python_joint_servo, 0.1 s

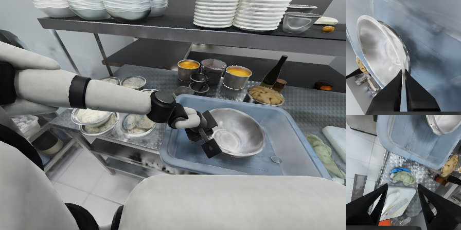R joints -78 139 -82 -111 -11 -48 -41, 182 -475 231, 37 8 -92, 91 17 38, 69. L joints -77 47 -93 -131 -26 4 -33, 332 -77 125, 15 -56 -82, -22 79 -58, 6. Torso joints 630. Base. Camera 64 60 506, 70 0 -72, 1 -100 1
right.servo_j([-1.353, 2.421, -1.437, -1.941, -0.191, -0.832, -0.724])
right.gripper.move(0.069)
left.servo_j([-1.339, 0.828, -1.617, -2.280, -0.450, 0.078, -0.578])
left.gripper.move(0.006)
torso.move(0.630)
base.move(0.000, 0.000, 0.000)

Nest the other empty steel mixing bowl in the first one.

right.gripper.move(0.070)
left.servo_j([-1.338, 0.828, -1.617, -2.280, -0.450, 0.083, -0.577])
left.gripper.move(0.019)
base.move(0.000, 0.000, 0.001)
